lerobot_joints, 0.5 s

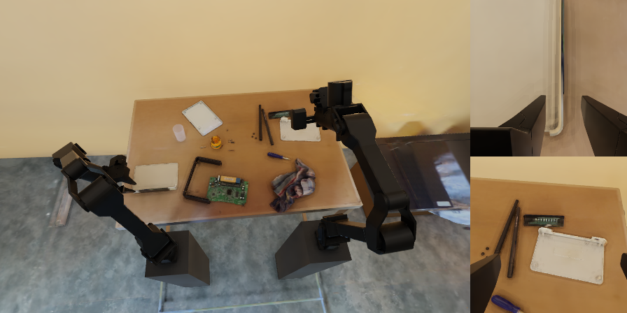R joints 5 71 70 -41 0 -1, 356 -239 252, 75 6 -66, 9 -100 1, 86. L joints 44 109 74 -78 22 137, 226 398 53, 0 -53 -85, -100 -2 1, 26. Camera -156 46 886, 50 -3 -87, -8 -100 -1
{"right_j1.pos": 4.9, "right_j2.pos": 70.6, "right_j3.pos": 69.6, "right_j4.pos": -40.6, "right_j5.pos": -0.1, "right_j6.pos": -0.8, "right_grip.pos": 100, "left_j1.pos": 43.9, "left_j2.pos": 109.2, "left_j3.pos": 74.0, "left_j4.pos": -78.1, "left_j5.pos": 22.3, "left_j6.pos": 137.3, "left_grip.pos": 30}

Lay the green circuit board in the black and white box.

{"right_j1.pos": 17.3, "right_j2.pos": 80.9, "right_j3.pos": 60.0, "right_j4.pos": -26.4, "right_j5.pos": -4.1, "right_j6.pos": -4.6, "right_grip.pos": 62, "left_j1.pos": 32.4, "left_j2.pos": 92.8, "left_j3.pos": 72.8, "left_j4.pos": -77.7, "left_j5.pos": 16.7, "left_j6.pos": 89.6, "left_grip.pos": 35}
